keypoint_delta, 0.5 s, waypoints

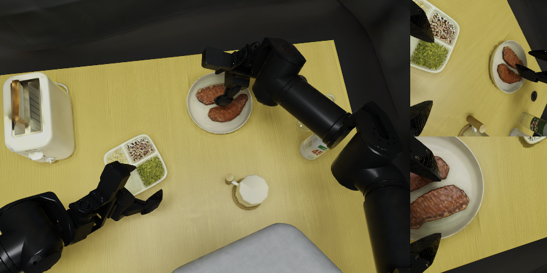R 32 957 424, -41 90 11, 6 -10 99, 84. L -149 884 126, 45 76 47, 76 -5 -64, 91. Camera 1017, 0 96 26, 100 0 0

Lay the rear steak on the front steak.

R502542499501499512500502488 L500500500503500497496500503
